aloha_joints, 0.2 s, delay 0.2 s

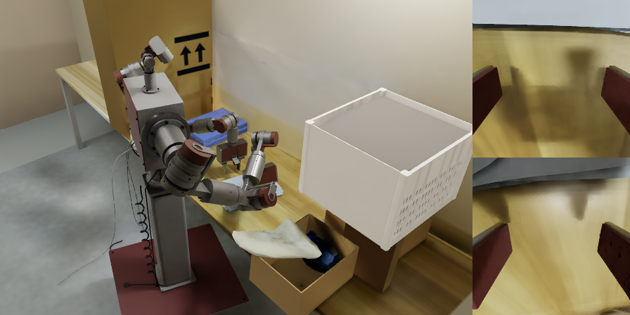R joints 146 -100 -138 -65 23 118 -44, 428 -98 44, 5 -23 -97, 100 1 5, 60. L joints -107 -94 146 -105 -13 119 20, 382 175 38, -1 3 -100, -99 -13 1, 69. Camera -259 -1452 1308, 31 76 -56, 93 -38 0
[-1.866, -1.633, 2.554, -1.832, -0.234, 2.074, 0.354, 0.82, 2.548, -1.748, -2.407, -1.129, 0.409, 2.058, -0.766, 0.71]

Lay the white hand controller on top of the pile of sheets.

[-1.926, -1.516, 2.398, -1.988, -0.355, 2.200, 0.431, 0.83, 2.640, -1.725, -2.323, -1.081, 0.195, 2.133, -0.375, 0.69]
